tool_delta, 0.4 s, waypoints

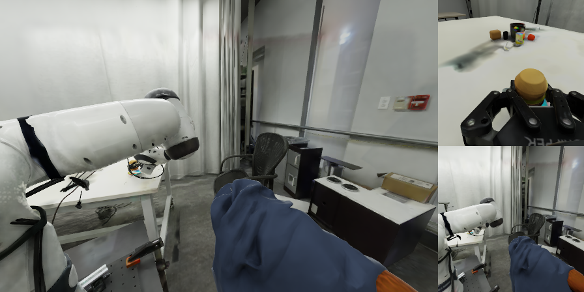R -573 349 848, -86 33 39, 41 0 91, 51. Camera 413, -1 26 96, 100 2 0

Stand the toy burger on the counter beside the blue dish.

R518354554525500491460
